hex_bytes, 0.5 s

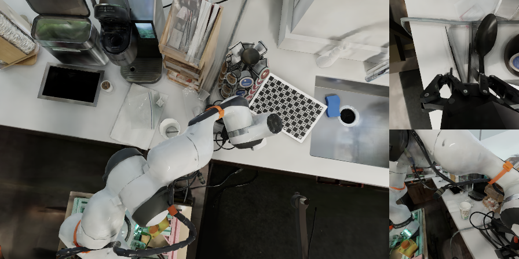R 172 1107 181, -27 96 7, 35 2 94, 63. Camera 1127, 0 99 17, 100 0 0

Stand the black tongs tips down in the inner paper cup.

7F98027FA80080080047F
